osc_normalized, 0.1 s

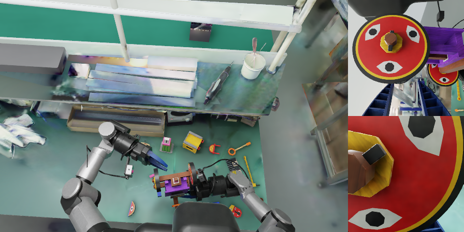R 244 34 214, -20 98 7, 81 20 -54, 21. L 314 86 391, -45 -90 1, -9 4 -100, 39. Camera 57 56 1356, 45 1 -89, 6 -100 2

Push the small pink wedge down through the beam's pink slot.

[0.000, 0.000, 0.000, 0.000, 0.000, 0.000, 0.88, 0.081, 0.047, -0.131, 0.065, 0.153, 0.135, 0.24]
